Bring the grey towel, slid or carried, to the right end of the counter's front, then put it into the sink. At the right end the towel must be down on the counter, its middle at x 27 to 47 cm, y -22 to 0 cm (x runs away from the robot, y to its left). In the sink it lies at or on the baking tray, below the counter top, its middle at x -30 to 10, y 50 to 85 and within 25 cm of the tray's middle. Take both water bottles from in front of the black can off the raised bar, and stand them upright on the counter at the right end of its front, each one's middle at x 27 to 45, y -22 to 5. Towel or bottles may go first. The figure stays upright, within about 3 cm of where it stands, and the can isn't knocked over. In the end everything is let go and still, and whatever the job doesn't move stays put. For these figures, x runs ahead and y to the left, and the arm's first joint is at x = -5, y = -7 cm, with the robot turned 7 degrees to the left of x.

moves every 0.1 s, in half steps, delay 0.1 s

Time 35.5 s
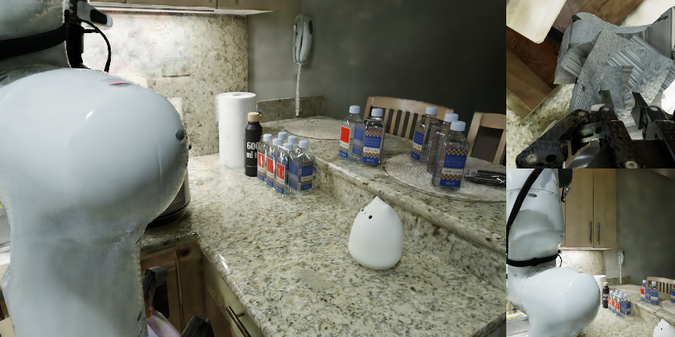C521 R399537424488598483403492522024e447440327

R334570569526452517490
R342586568526450519490
R348598567526448519490
R361614564528446517490
R373628563529446515490
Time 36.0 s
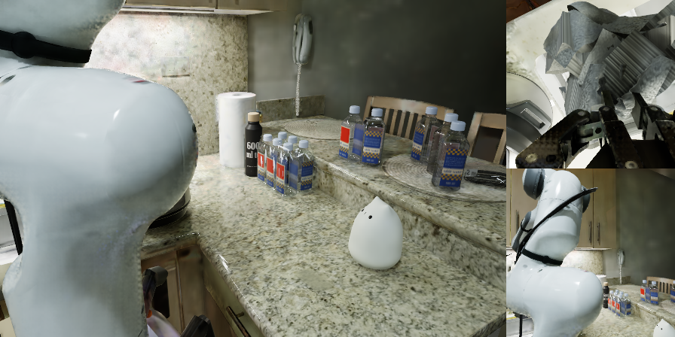C521 R370555438483598503403484484024e455448353

R394640555517452508490
R408644549508458499490
R425648546503462494490
R437652548501464492490
R449656545501464490490
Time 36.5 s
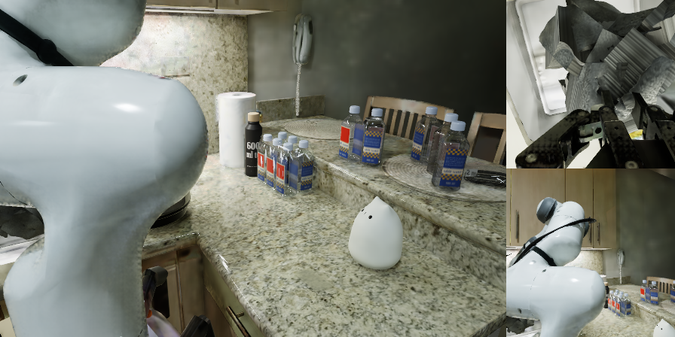C521 R355583444481598505410484460024e451466375

R459658542501464488490
R466646539501466490490
R470634535501468490490
R477602532503472492490
R481578530503476492490
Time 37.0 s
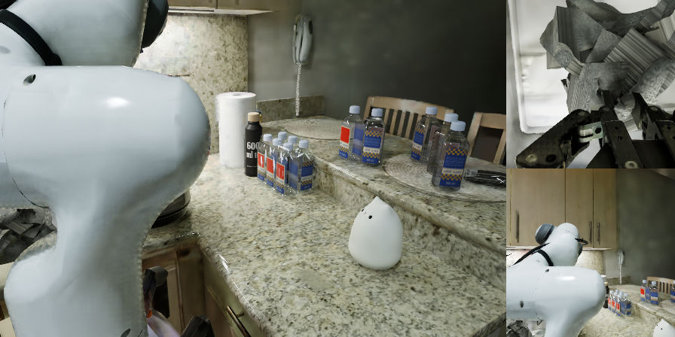C521 R350609448485599501417488446024e443484386

R485542525505482492490
R490514521505488494490
R494498515505490494490
R499490512503490494490
R501490510503492494490
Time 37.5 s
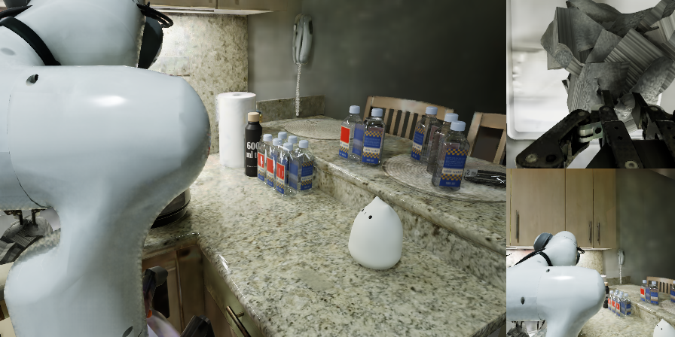C521 R348617450485599501419488442024e439493389

R501492506503492494490
R502494504501494494490
R504494500501496494490
R504494498
R504494498
